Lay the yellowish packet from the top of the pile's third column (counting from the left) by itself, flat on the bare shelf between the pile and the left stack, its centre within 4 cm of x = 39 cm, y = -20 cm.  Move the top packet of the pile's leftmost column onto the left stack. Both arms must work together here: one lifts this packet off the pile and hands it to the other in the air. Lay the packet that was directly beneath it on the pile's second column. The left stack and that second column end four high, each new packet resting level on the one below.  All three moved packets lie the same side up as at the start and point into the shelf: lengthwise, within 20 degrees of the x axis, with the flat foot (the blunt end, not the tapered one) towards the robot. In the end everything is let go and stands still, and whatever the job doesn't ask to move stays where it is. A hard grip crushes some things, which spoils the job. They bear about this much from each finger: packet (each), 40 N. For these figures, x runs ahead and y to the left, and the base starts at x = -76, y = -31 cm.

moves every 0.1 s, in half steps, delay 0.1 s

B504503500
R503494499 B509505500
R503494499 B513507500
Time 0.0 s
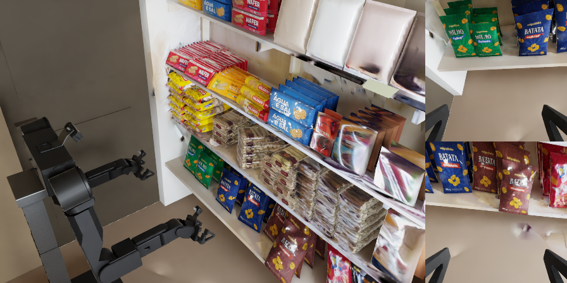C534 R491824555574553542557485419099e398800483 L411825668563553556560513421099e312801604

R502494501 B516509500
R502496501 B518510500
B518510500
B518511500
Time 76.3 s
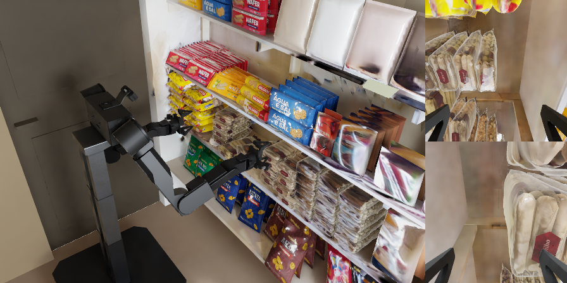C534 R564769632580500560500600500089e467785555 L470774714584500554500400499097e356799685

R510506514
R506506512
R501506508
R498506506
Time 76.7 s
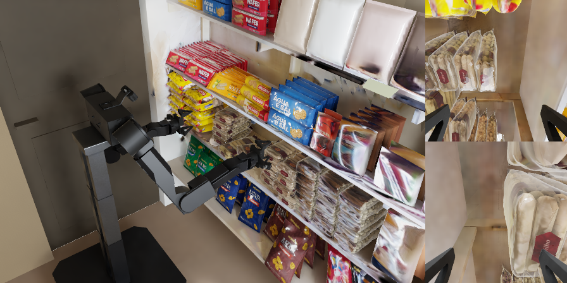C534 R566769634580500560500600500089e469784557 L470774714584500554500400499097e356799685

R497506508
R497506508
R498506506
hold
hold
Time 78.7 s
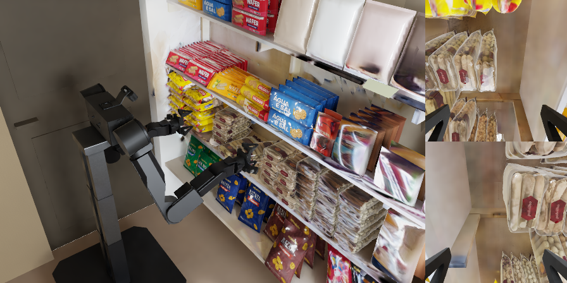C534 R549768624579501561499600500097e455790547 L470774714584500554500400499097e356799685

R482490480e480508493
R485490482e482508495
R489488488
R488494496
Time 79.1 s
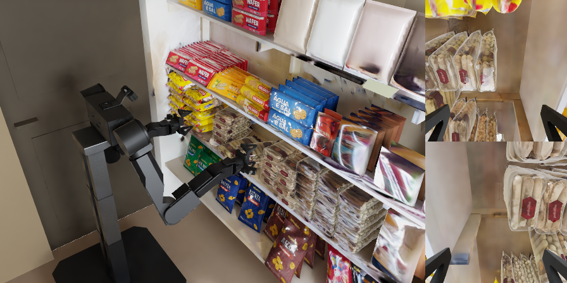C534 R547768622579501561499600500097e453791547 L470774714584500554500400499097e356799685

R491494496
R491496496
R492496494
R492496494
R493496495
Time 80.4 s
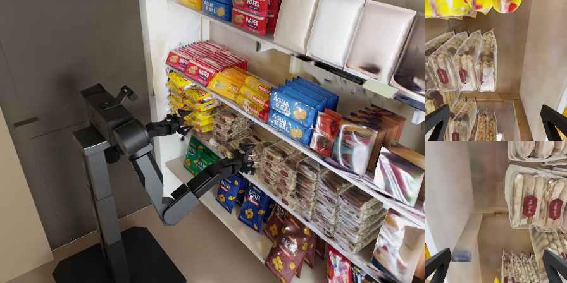C534 R546767622579500561499600500097e452791546 L470774714584500554500400499097e356799685

hold
hold
hold
hold
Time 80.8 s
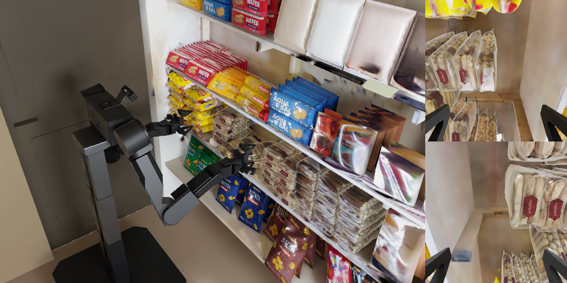C534 R546767621579500561500600500097e452791546 L470774714584500554500400499097e356799685

hold
hold
hold
hold
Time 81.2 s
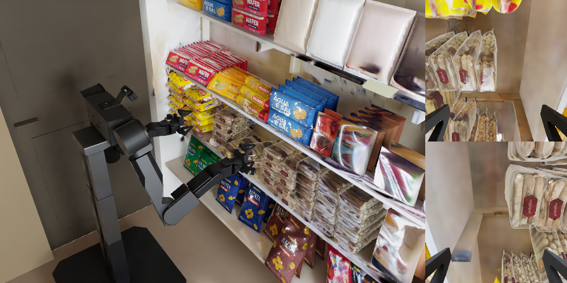C534 R546767621579500561500600500097e452791546 L470774714584500554500400499097e356799685

done
